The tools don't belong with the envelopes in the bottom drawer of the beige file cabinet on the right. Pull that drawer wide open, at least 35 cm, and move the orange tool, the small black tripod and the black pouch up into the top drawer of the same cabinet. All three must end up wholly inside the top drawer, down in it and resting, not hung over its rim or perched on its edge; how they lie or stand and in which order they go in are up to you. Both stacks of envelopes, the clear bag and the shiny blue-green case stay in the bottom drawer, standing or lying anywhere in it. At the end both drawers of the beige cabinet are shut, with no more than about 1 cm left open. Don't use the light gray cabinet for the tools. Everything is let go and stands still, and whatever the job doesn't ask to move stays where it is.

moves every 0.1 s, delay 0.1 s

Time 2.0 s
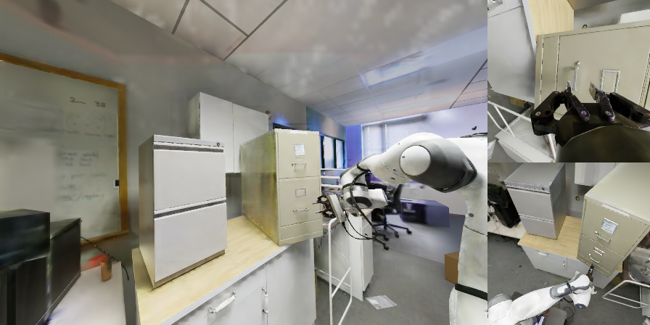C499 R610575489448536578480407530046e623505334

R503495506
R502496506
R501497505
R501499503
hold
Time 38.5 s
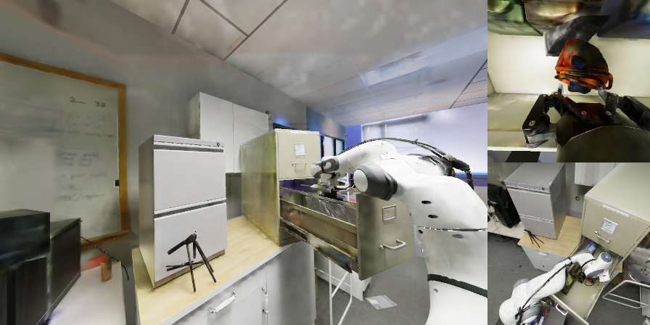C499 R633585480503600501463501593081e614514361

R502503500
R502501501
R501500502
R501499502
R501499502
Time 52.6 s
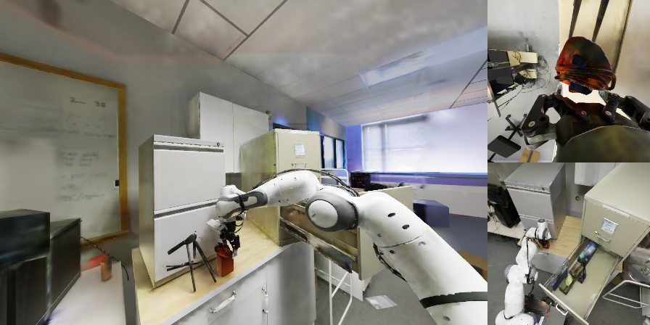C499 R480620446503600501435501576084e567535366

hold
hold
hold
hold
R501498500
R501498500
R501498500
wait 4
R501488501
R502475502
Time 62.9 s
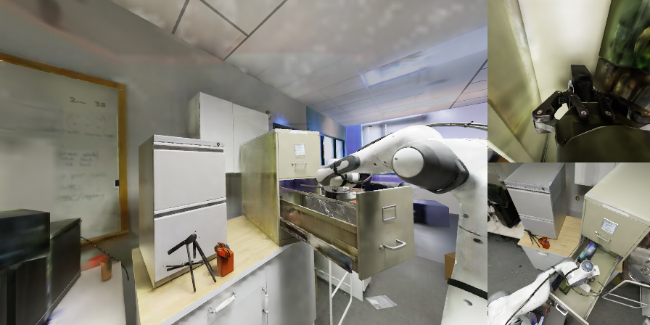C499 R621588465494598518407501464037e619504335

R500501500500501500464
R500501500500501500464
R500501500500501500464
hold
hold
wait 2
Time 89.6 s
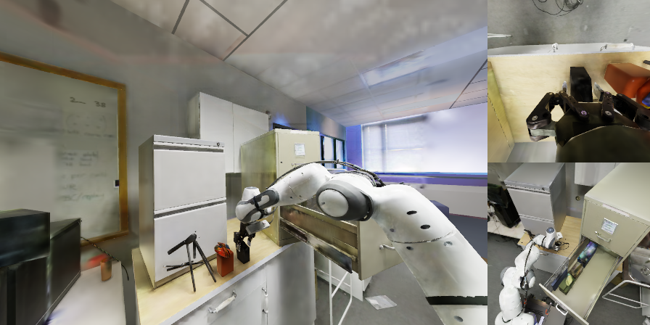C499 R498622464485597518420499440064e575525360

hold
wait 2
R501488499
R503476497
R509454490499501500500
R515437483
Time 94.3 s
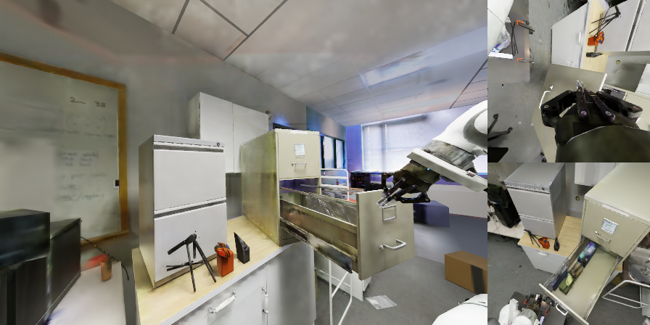C499 R615540380456577546445436553000e642555249

R499501498
R500501497
R500501497
R500501497
R500501497
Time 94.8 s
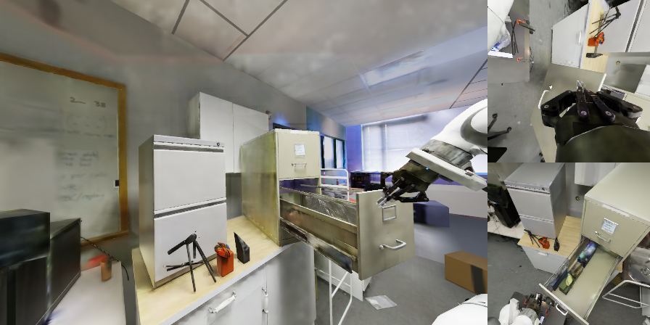C499 R615540380456577546444436553000e642553250

R500501497
R500501498
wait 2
R498500503
R497500508
R496500511
R495500514
R494500516
R493500518
R492500520
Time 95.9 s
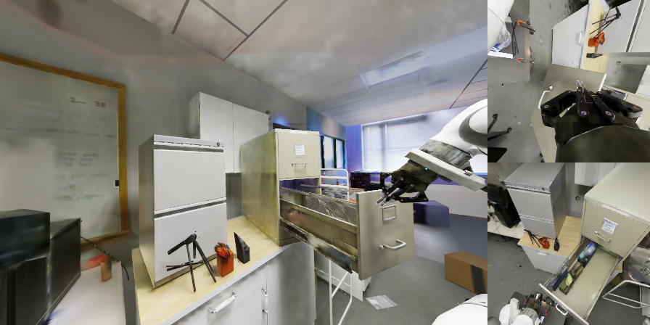C499 R614540381456577545444437553000e642552250

R491500522e502484509
R489500526501500501500e502481511
R487500530
R484500539501502501500
R480500549502503501500
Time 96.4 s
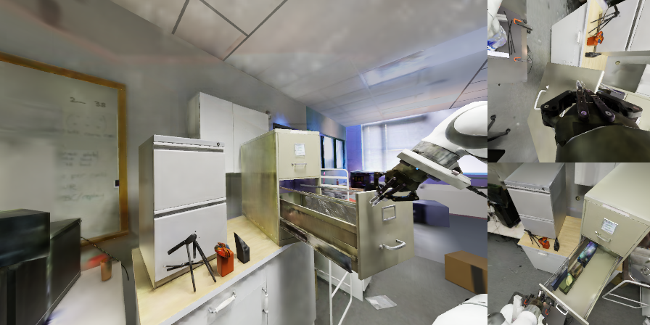C499 R613540385455577545445436553000e642547253

R474499565503504501500
R469499579503505501500
R464499593504507502500
R460498602504508502500
R458498608504509502500
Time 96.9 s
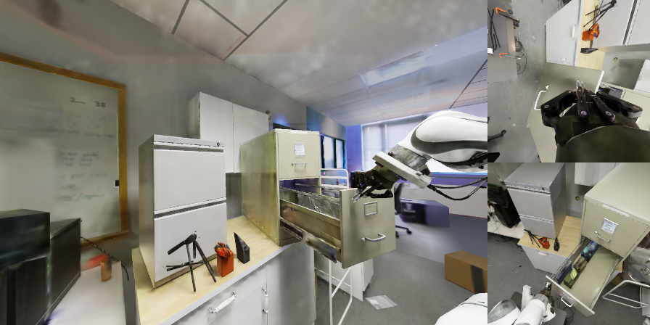C499 R606540405455575549448433553000e642536262

R457498609503509502500
R458497608503509502500
R458497607502509502500
R458497607503509502500
R458496607503510502500
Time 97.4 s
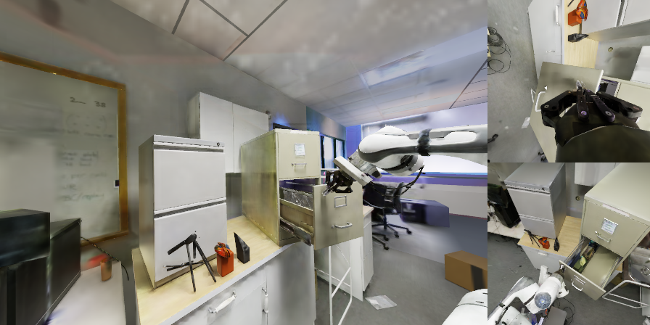C499 R593540437457571556454430555000e639517284

R458496608503510502500
R457496608504509502500
R458495605504509502500
R459495602504509502500
R463495593504508502500
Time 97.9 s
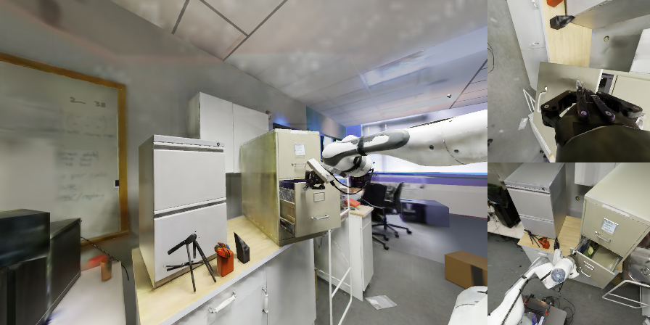C499 R583541464460569560460428557000e630506307

R465494584504507502500
R468494572504506501500
R470493562504505501500
R473493552504505501500
R474493546504504502500
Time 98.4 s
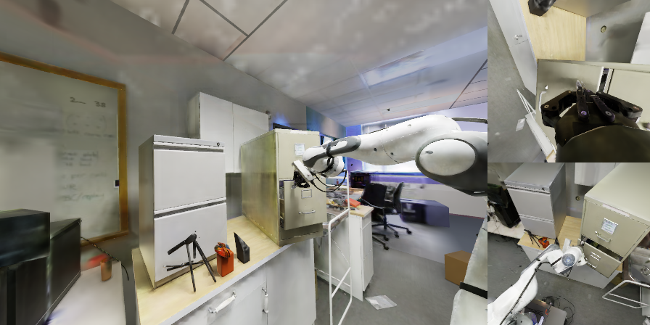C499 R576541487463568564465426558000e619503328

R477493537504504502500
R479493530504503501500
R481493525504503501500
R482493521503503501500
R482493519503502501500
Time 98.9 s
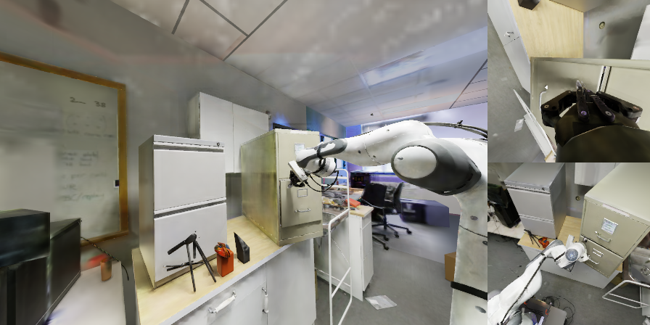C499 R573541495464567565466426558000e614504335

R482493518503502501500
R482493518503502502500
R482493518503502502500
R482493518503502501500
R482493518503502501500
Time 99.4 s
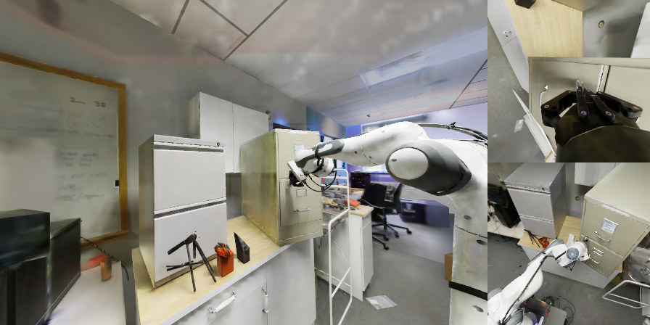C499 R573541497464567565467426558000e613505337

R482493517503502501500
R482493517503502501500
R482493516503502501500
R483493514503502501500
R483493513503502501500
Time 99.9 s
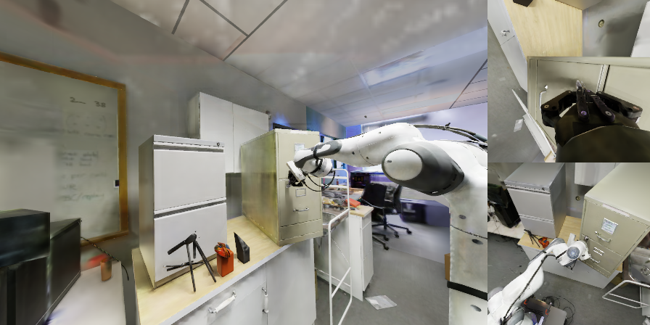C499 R572541499465567566467426558000e613505338

R483493513503502501500
R483493513503502501500
R483493513503502501500
R483493513503502501500
R483493513503502501500
R490493493503501501500
R497493473503501501500
R509486457503503501514
R518480441503504501500
R527463445505508503515
R532449454506510504506
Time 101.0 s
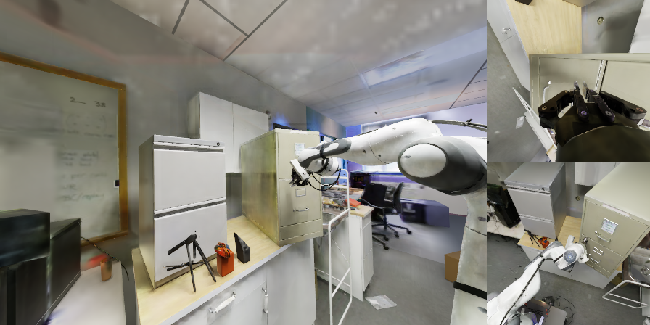C499 R578537493467565569469424557013e617504331

R532439471508513504517
R531436485509514503514
R527437497509515503524
R524436506509515503515
R519441511509514503514
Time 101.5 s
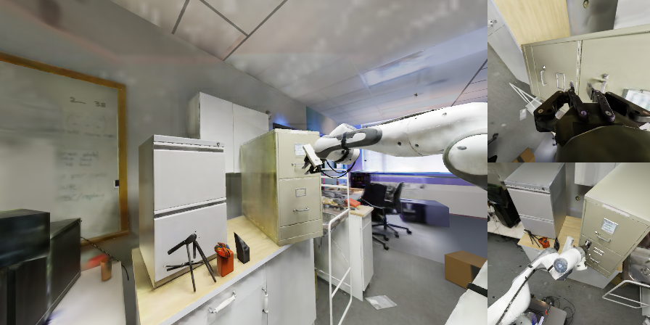C499 R596514485477556579482417553035e624503318

R515447514508512502508
R508459514507510502500
R503468514506508501500
R496480512504506500500
R491488510503504500500
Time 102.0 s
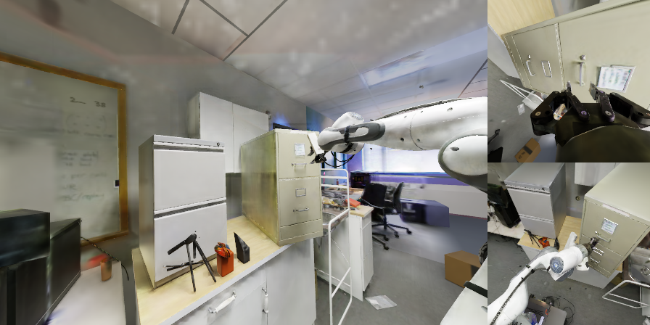C499 R606497487485549586491413548046e622503318

R488493508502502500500
R487495506
R487495505
R487495505
R488496504
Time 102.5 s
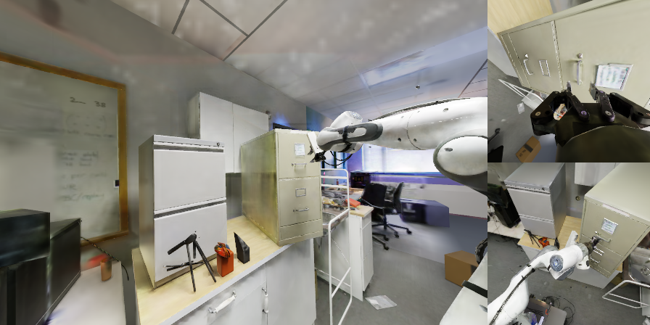C499 R605496488487548586491413548046e622503319

R492497504
R496499502
hold
hold
hold
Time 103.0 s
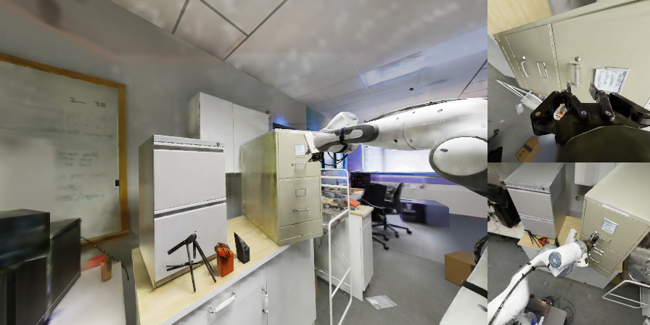C499 R603495489488547587492412547046e621503321

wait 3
R499506509
R497512520
R495517530
R493520538
R492517537
R492513534
